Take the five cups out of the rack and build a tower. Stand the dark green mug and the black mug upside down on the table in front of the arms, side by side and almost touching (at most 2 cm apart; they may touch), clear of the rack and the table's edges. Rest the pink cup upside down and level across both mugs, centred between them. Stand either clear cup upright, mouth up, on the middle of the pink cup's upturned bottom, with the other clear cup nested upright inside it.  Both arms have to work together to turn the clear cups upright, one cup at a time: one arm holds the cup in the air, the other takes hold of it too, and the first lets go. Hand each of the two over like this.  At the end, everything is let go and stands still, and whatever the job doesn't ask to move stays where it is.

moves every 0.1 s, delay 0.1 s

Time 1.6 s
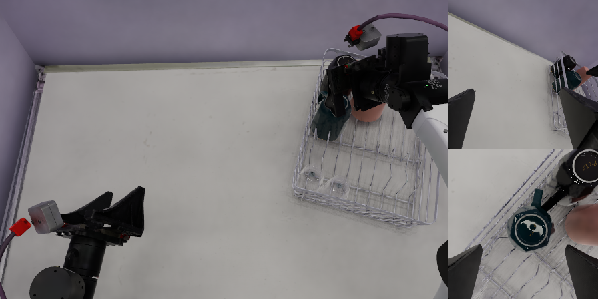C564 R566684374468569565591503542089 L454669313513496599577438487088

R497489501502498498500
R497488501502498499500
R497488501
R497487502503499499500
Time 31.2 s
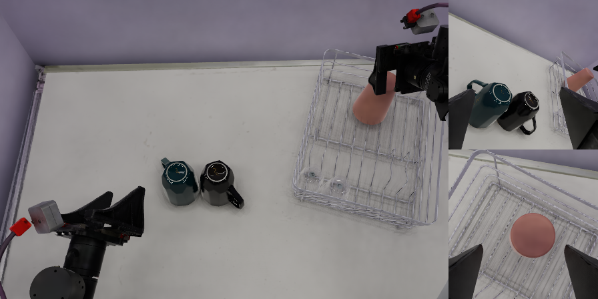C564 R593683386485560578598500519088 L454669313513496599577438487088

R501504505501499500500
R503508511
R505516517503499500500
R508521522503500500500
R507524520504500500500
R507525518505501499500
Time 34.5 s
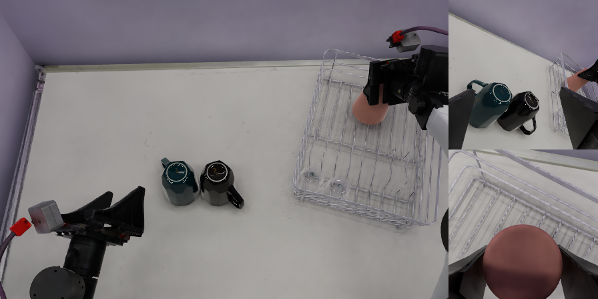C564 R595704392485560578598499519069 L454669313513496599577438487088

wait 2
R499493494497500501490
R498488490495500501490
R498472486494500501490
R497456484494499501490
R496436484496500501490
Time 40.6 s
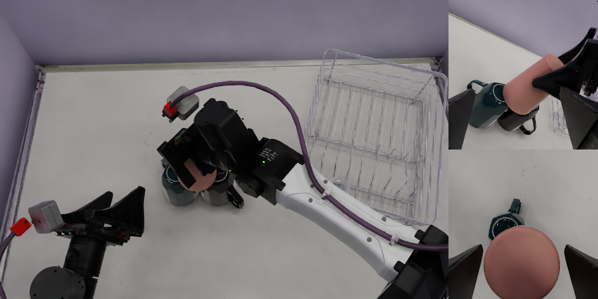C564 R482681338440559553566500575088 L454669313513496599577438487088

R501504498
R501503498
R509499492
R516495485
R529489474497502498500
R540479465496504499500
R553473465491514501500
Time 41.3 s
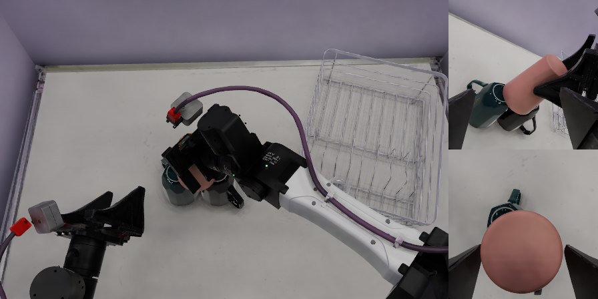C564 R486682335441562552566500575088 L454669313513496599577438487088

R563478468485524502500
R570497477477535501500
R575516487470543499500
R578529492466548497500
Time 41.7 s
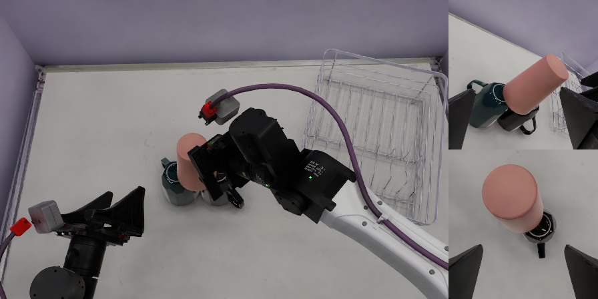C564 R499672328447564555578511562088 L454669313513496599577438487088

R577531490465549497500
R574523489466548498500
R570516489468548499500
R568514491469548499500
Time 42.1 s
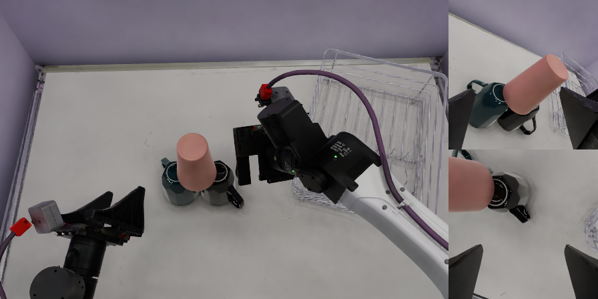C564 R519679329471581550595523519088 L454669313513496599577438487088

R567518490467547498500
R566524490466546498500
R565526489466545499500
R565530489467544500473
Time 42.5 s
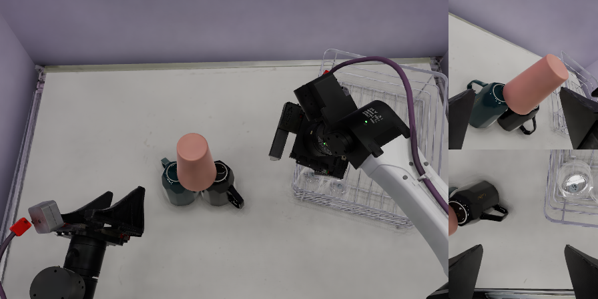C564 R538681332489592537593523470088 L454669313513496599577438487088

R564533489468543501473
R558534489471538501480
R551533489474533501500
R538527488479524500500
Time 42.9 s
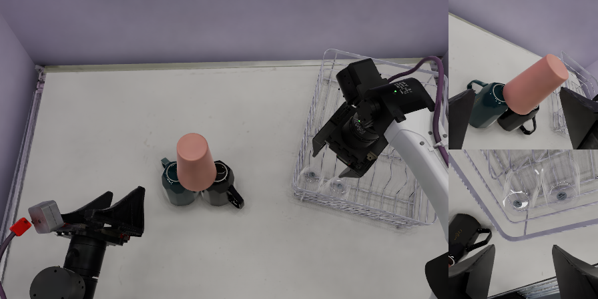C564 R557690335498599517572513432062 L454669313513496599577438487088

R529523486482517499500
R517516484486510499500
R510510482488506499500
R506506482490504499500
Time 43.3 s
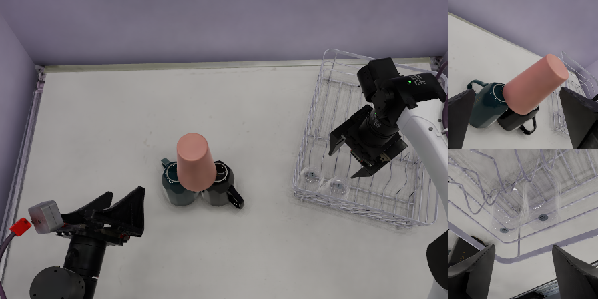C564 R564695337499600508560507420062 L454669313513496599577438487088

R505506482490503499500
R505506482491503498500
R506506482491503498500
R506506484491503498500
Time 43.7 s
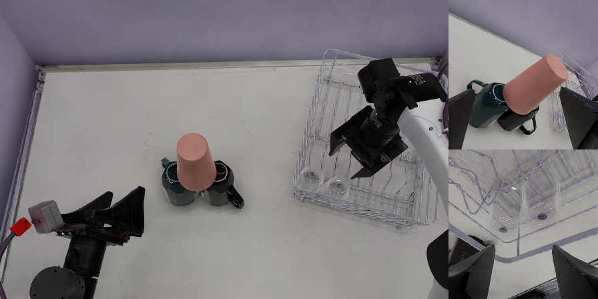C564 R564695336498600507559506419062 L454669313513496599577438487088

R505506486492502498500
R504505490494501499500
R502504494497500499500
R501502497
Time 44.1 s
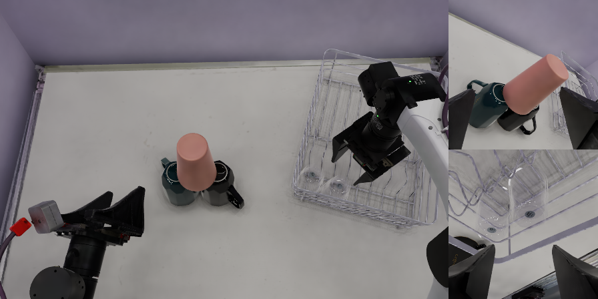C564 R566696333500600500557500418062 L454669313513496599577438487088

hold
R500499502
R500498503
R500498503
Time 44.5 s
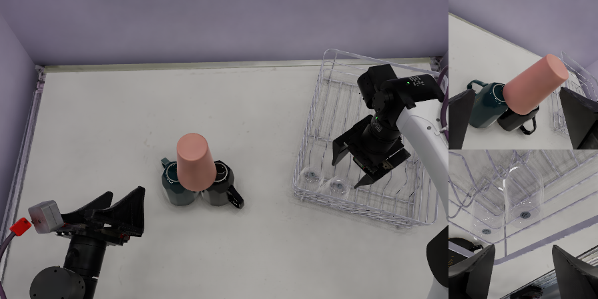C564 R566697332500600498557498418062 L454669313513496599577438487088

R500498503
R500498503
R500498503
R500498503
R500498503
R500498502
R500498502
R500498502
R500498501
R499498500
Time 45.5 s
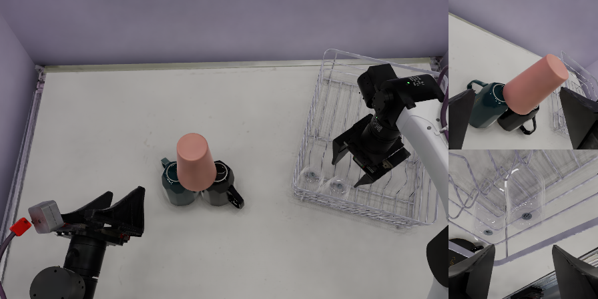C564 R566697332500600499557499418062 L454669313513496599577438487088

R499498500
R499505503502506501500
R498513506504512501500
R498521504503513501500
R499524501503513501500
R499523502503509501500
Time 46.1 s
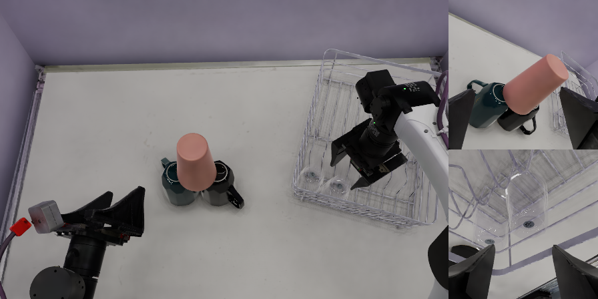C564 R566702332500600499551499414062 L454669313513496599577438487088

R500523503503506501500
R499522504503503501500
R500523503503502501500
R500523499501502500500
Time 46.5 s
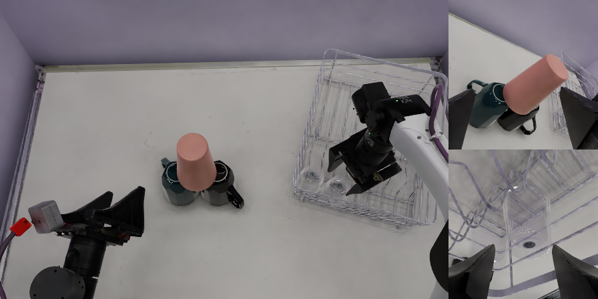C564 R566710332500600500548500412062 L454669313513496599577438487088

R501522496499502500500
R501514497
R500508498
R500505499
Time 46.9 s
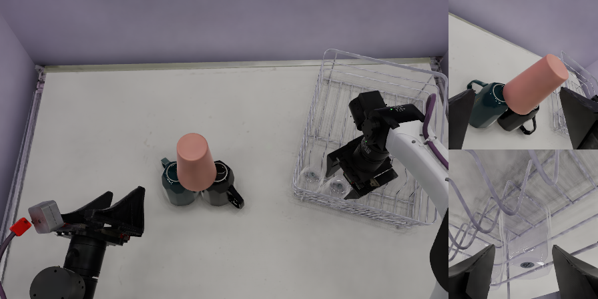C564 R566715331500600500547500412062 L454669313513496599577438487088

R501504498
R501504497
R501504497
R501504497
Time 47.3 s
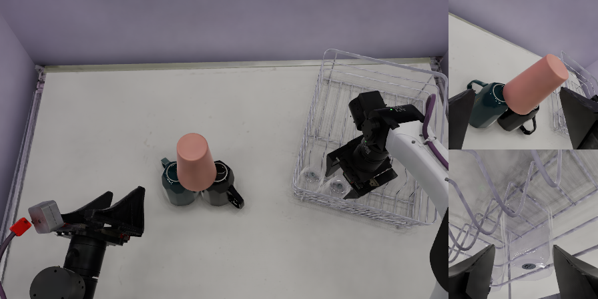C564 R566715332500600501547501412062 L454669313513496599577438487088

R500503497
R500502498
hold
hold
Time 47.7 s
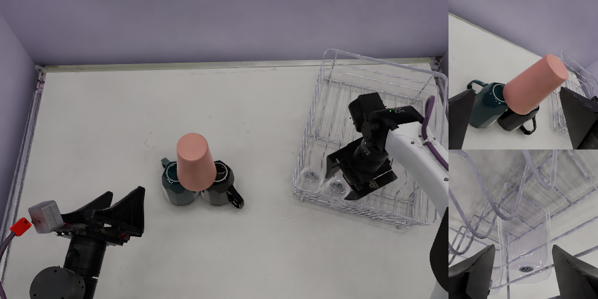C564 R566716331500600500546500411062 L454669313513496599577438487088

hold
R500500500500500500460
R500500500500500500460
R500500500500500500460
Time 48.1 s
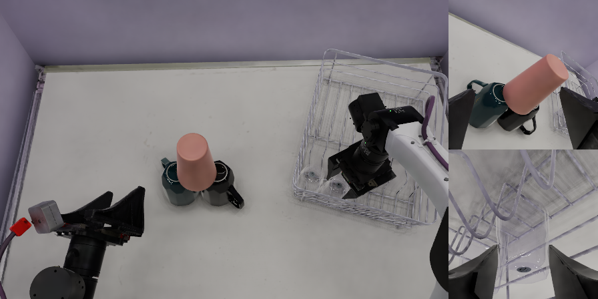C564 R566716331500600499546499411052 L454669313513496599577438487088

R500500500500500500460
R500500501500500500460
R500500501500500500460
hold
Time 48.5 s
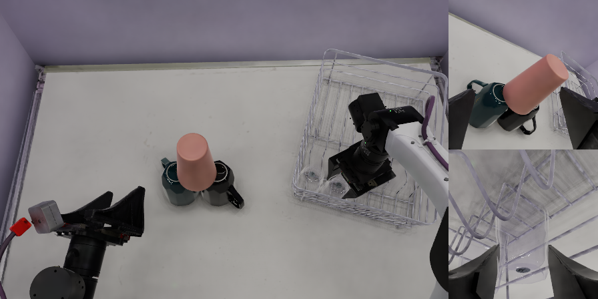C564 R566716331501600499546499411051 L454669313513496599577438487088

hold
R501490495498500500490
R501481490495500500490
R501464489495500500490
R501448490496500500490
R500436491501499501490
R500429492505498502490
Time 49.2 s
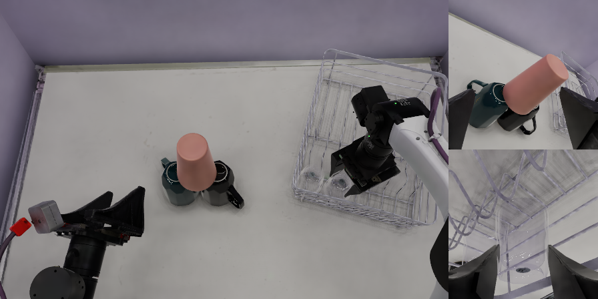C564 R566709331501600498546498411051 L454669313513496599577438487088

R496425494514494503490
R491420499522489504490
R478428498531480503490
R466437497537471502490
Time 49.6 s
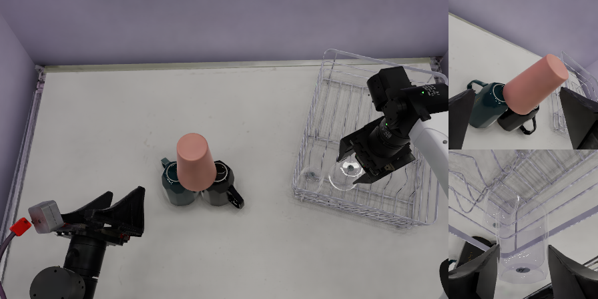C564 R566690331498599511548511413051 L454669313513496599577438487088

R456449492539465501490
R452458491540463500490
R453462494541464499490
R453461497542464499490
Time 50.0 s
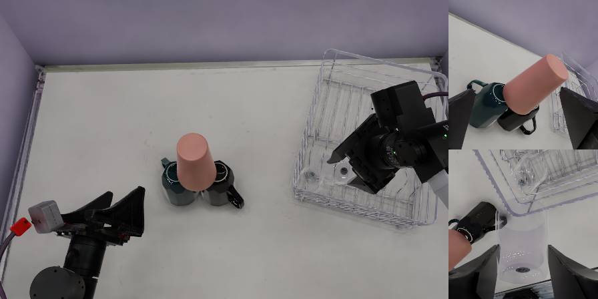C564 R555676325488591541569537438051 L454669313513496599577438487088

R452457498544464499490
R451454498545464500490
R450453496546464501490 L508501494494503493500
R449451494546464501490 L515503488488506486500
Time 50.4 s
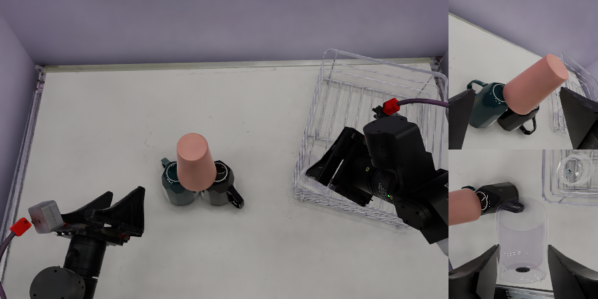C564 R543669319469573561583552480051 L454669313513496599577438487088

R449450492547463502490 L526492480484510478500
R447447490547462503490 L533478475483513472500
R446446487547462503490 L537467472484515469500
R445444484548461504490 L538466471484516468500
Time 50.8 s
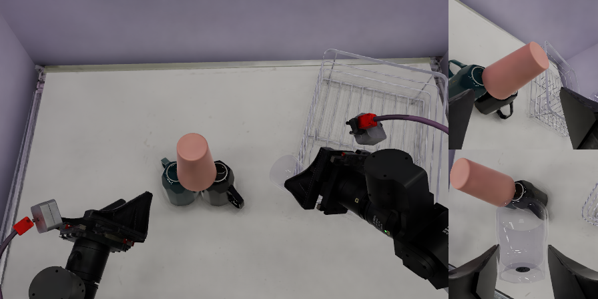C564 R531661314448550569582551526051 L461666309522503598563424488088

R445444481548461504490 L538470471483516469500
R447445478548460505490 L538469470484516469500
R449446476547461505490 L537466470484515469500
R450447473547461506490 L535464472485515469500
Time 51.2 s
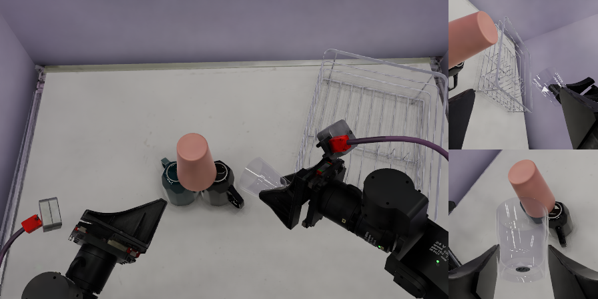C564 R518654309425527560566535566051 L473655301539505592537408489088

R455454475541465506490 L532466475486514472500
R459462478536469505490 L529469478487512474500
R467473484527477504490 L524476482489510481500
R474478488520483503490 L519481485492508486500
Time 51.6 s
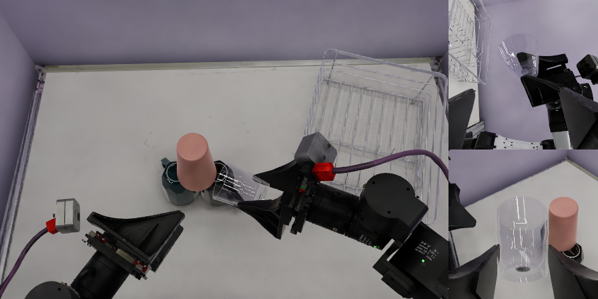C564 R508646304409510541542514590051 L484646292556502583510401496088

R481478490515488504490 L509485493495503492500
R487477492513491505490 L503490498497500495500
R489475493511493505490 L499492500499499497500
R490475493510494506490 L498494501
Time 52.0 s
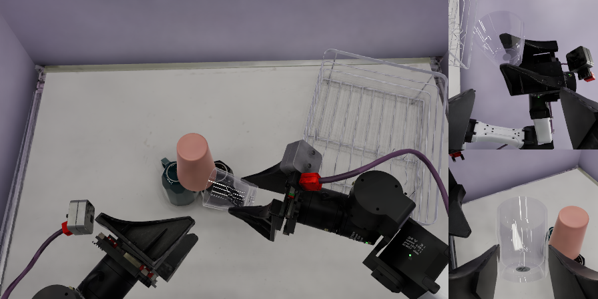C564 R505646302406509534534507594051 L488643289561501580502400500088

R491476494509495506490 L499494500
R491476494509495506490 L499494500
R492478495508496505490 L499494500
R495481498507497504490 L499495500
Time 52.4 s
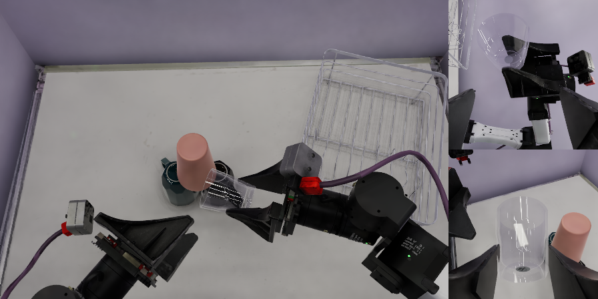C564 R503644301405506531531504595051 L488642290560501580501400500088

R497486499505499503490
R500493500
L501503500
R501502501 L500502500
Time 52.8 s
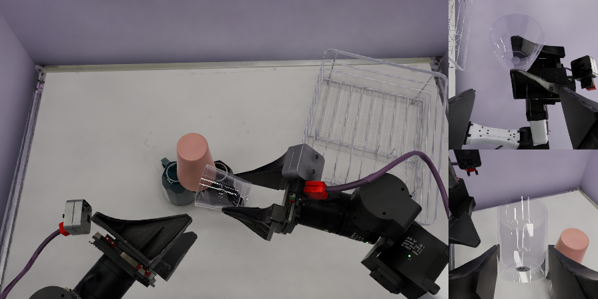C564 R502640301404500529529500596051 L487641290560500580500400500088

R501503501
R501503501
R501503501
R501503501
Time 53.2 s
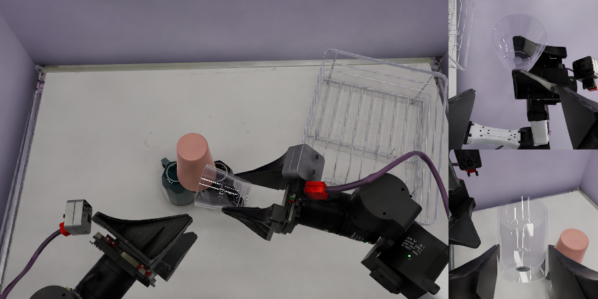C564 R502640301404500529529499596051 L487641290560501580501400501088

R501503501
R501503500
R501502500
R500503500
R500502500
R500502500
R500502500
R500502500
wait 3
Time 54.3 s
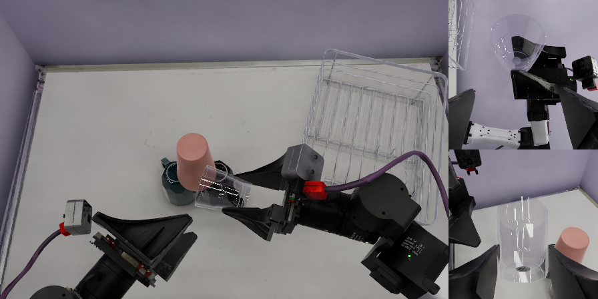C564 R502640300404501529529500596051 L487641290560501580501400501088

hold
L504498505501501499500
L507495509502502498500
L510495517503502498500
L511495523503501498500
L510495525503501498500
L510494525503501498500
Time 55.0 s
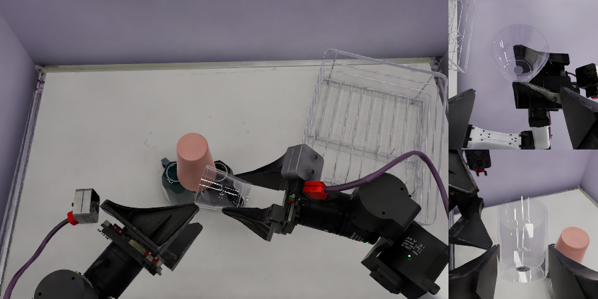C564 R502640300404501529529500596051 L490642295560502580501400502088

L509492524504501498500
L508489524504501497500
L506488522504500497500
L504489520503499498500
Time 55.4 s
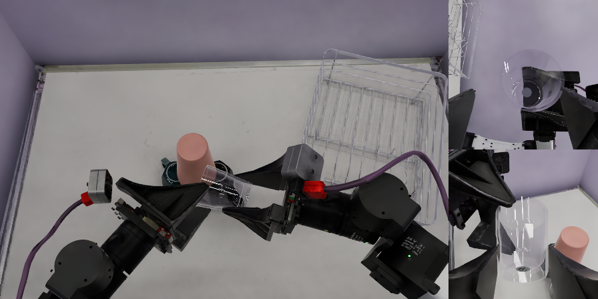C564 R502640301405501530530500595051 L493645303560505580502400504088

L502490513503499498500
L500492507503500498500
R500498498 L499491503503500498500
R500498498 L499491502503500498500
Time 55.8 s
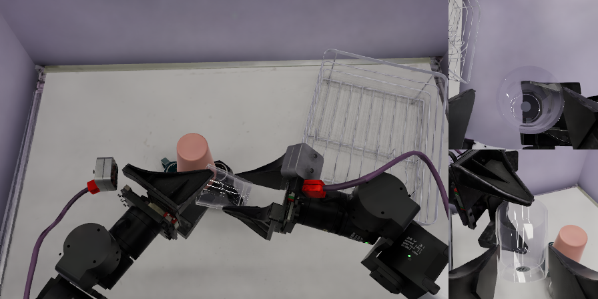C564 R502641301405502531531500595051 L494645307560505580502400504088

R500498499 L499492501503500499500
R500498499 L499492501503500498500
L499492501503500499500
L499493501
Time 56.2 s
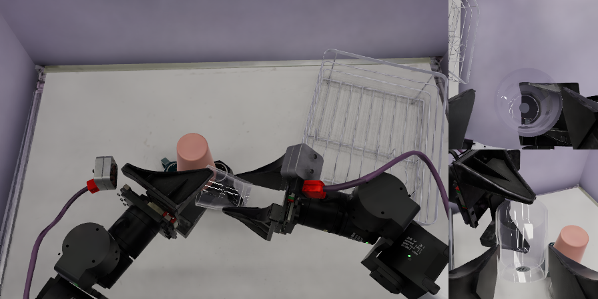C564 R502641301405502530530500595051 L494644307560504580502400503088

L500496501
hold
hold
hold
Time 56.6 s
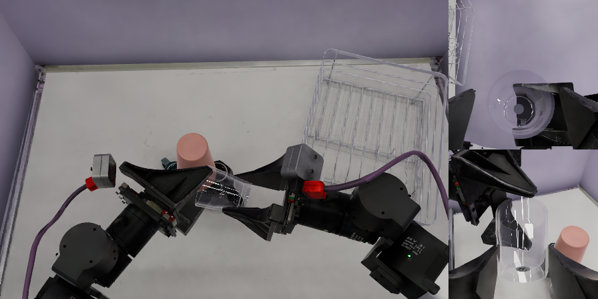C564 R502641301404501530530500596051 L494643307560502580501400501088

hold
hold
hold
L500501500500499500460
L500501500499499500460
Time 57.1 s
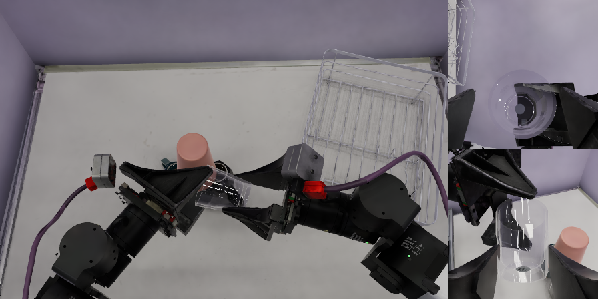C564 R502640301404501530530500596051 L494643307560502580501400501083

L500501500499499500460
L500504499498500501460
L500504499498500501460
L500504500499500500460
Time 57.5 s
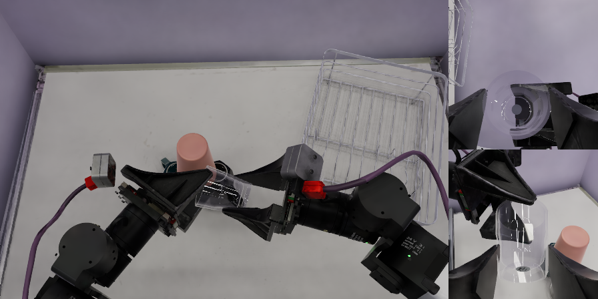C564 R502641301404502529529500596051 L494642307560501580501400500063

L500504499
L500504499
L500504500
L500504500
R500499500500500500525 L499504500
R500499500500500500525 L500504500
R500499500500500500524 L500503500
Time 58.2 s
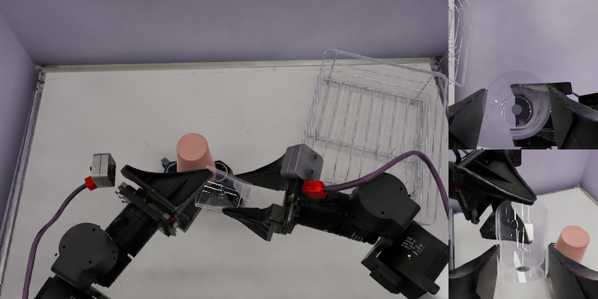C564 R502640301404501529529500596061 L494642307560501580501400501063

hold
R500503499
R500504499
R500504499
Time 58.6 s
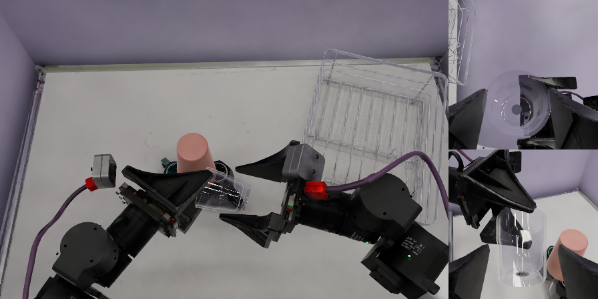C564 R502639301404500529529499596074 L494643307560503580501400502063

R501504500 L500498500
R500503499 L499497500
R509505494498498498500 L499496500
R518506489497497498500 L499496500
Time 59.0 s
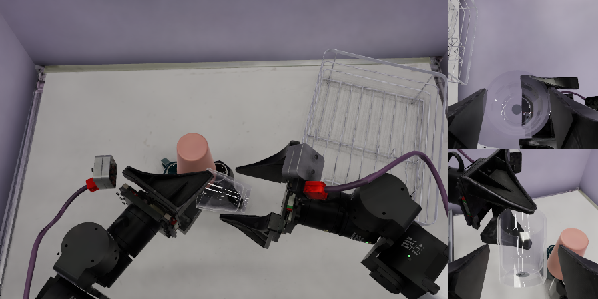C564 R502640301404501529529500596074 L494644307560503580502400502063

R536507489494502500500 L494498499501503503490
R550510491490507501500 L488501499501505506490
R549525503479519503500 L482506504506505518490
R541536515469529504500 L481509506510506529490
